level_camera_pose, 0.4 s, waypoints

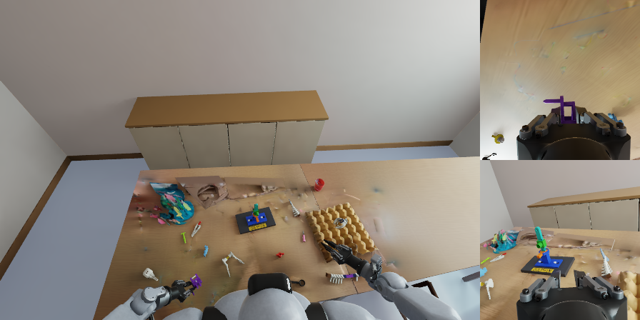R 376 1077 415, -62 32 72, 78 17 60, 23. L -245 1214 265, 46 80 39, -64 0 77, 22. Camera 1290, -2 75 66, 100 2 0
R594769354438532572578517560023 L439804316546580539436500577022

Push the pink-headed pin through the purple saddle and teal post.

L463790346555576533448501585000
